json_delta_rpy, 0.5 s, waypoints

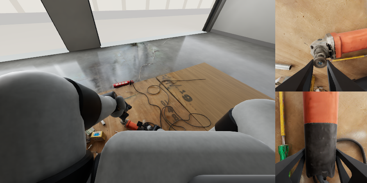R 361 -9 40, 17 38 -91, 90 -43 -1, 63. L 450 183 122, 1 1 -100, -61 -79 -1, 29. Base. Camera 60 58 913, 69 -1 -73, 0 -100 2

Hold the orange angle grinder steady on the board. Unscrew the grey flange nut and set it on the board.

{"right": {"rotation": {"roll": 0.0, "pitch": 0.4, "yaw": 0.0}, "grip": 0.24}, "left": {"position": {"x": -2.9, "y": -5.8, "z": 12.9}, "grip": 0.00}, "base": {"forward": 0.0, "left": 0.0, "turn_left": 0.1}}
